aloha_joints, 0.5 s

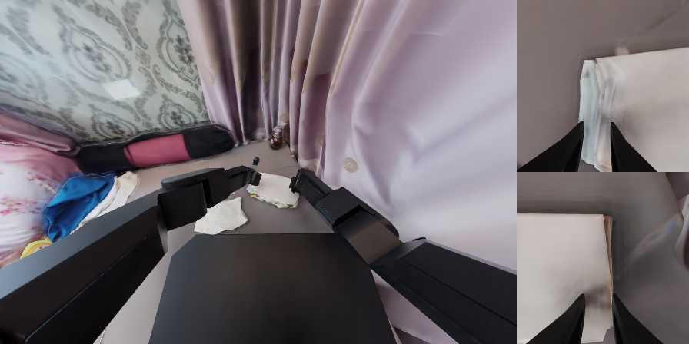R joints -26 6 33 -43 -41 -38 59, 534 -176 43, -3 1 -100, -39 -92 1, 26. L joints 42 -3 -85 29 70 8 -29, 612 54 49, 31 -17 -94, -38 -92 4, 26. Torso joints 328. Base. Camera 221 24 757, 53 1 -85, -1 -100 -1
[0.735, -0.048, -1.477, 0.513, 1.223, 0.147, -0.512, 0.26, -0.461, 0.099, 0.577, -0.754, -0.723, -0.656, 1.033, 0.26, 0.328, 0.000, 0.000, 0.000]

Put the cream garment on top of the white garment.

[0.734, -0.045, -1.476, 0.505, 1.223, 0.144, -0.514, 0.00, -0.462, 0.092, 0.577, -0.751, -0.723, -0.658, 1.032, 0.00, 0.328, 0.000, 0.000, 0.000]
